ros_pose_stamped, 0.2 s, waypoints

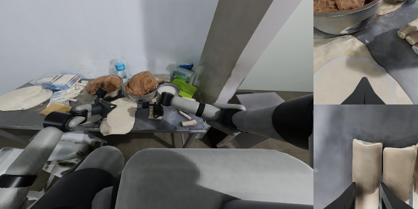R 471 74 23, 1 26 -96, 100 -3 0, 24. L 439 314 158, 69 -50 -53, -59 -81 1, 0. Base. Camera 63 61 565, 69 0 -72, 0 -100 0
right_pose: {position: {x: 0.4710, y: 0.0743, z: 0.0230}, orientation: {x: -0.713, y: -0.689, z: -0.095, w: 0.093}}
right_gripper: {position: 0.0242}
left_pose: {position: {x: 0.4392, y: 0.3143, z: 0.1584}, orientation: {x: 0.832, y: -0.266, z: 0.462, w: 0.155}}
left_gripper: {position: 0.0000}
base: {forward: 0.0000, left: 0.0000, turn_left: 0.000}

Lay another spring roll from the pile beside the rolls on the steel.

right_pose: {position: {x: 0.4699, y: 0.0685, z: 0.0463}, orientation: {x: -0.707, y: -0.693, z: -0.100, w: 0.094}}
right_gripper: {position: 0.0249}
left_pose: {position: {x: 0.4392, y: 0.3142, z: 0.1581}, orientation: {x: 0.832, y: -0.266, z: 0.462, w: 0.155}}
